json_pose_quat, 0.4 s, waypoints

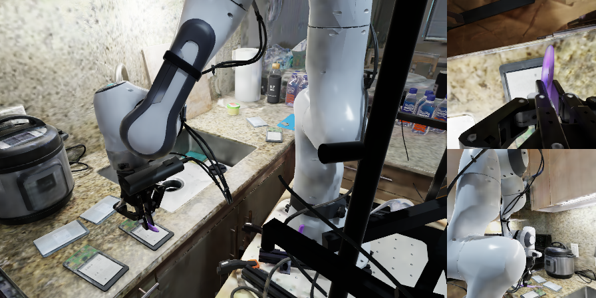R 346 236 71, -13 1 -99, 30 95 -3, 12. Camera -89 639 577, 42 -78 -47, -88 -48 0
{"arm": {"position": [0.346, 0.236, 0.071], "rotation": [0.067, -0.152, -0.986, 0.005], "gripper": 0.012}}

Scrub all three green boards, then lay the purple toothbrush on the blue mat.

{"arm": {"position": [0.329, 0.215, 0.081], "rotation": [0.080, -0.156, -0.984, 0.002], "gripper": 0.000}}
